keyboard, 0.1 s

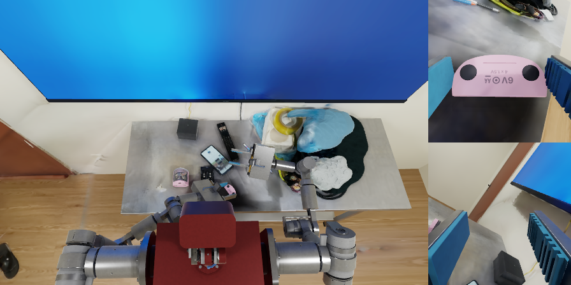R 93 1066 452, -98 -10 14, 17 -59 79, 48. L 83 1236 355, 83 47 31, 49 -33 -81, 70. Camera 1311, 1 90 44, 100 -1 0

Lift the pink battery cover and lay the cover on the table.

L> d1 f9 s3 i2 e5 j4 x4
